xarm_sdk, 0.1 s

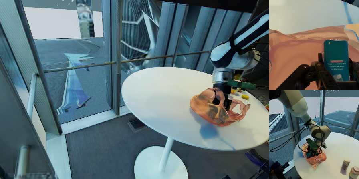R 457 -38 33, -43 27 -86, 17 96 22, 39. Camera 226 562 449, 76 -41 -51, -44 -89 6
arm.set_servo_cartesian([457.3, -37.6, 32.8, 165.6, -27.5, 176.9])
arm.set_gripper_position(377)

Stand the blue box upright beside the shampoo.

arm.set_servo_cartesian([450.5, -53.3, 77.2, 165.3, -27.5, 177.1])
arm.set_gripper_position(0)
